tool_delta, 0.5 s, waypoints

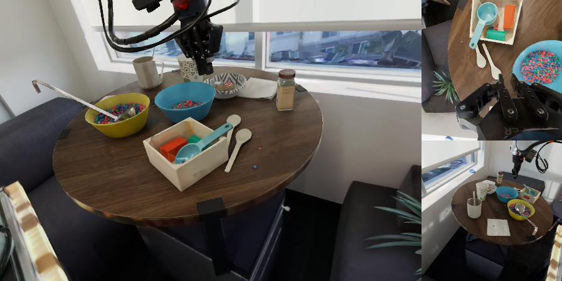R -35 196 543, 11 97 -20, -76 22 61, 21. Camera 354, -7 60 80, 99 11 0

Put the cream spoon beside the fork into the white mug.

R508431530492531479499
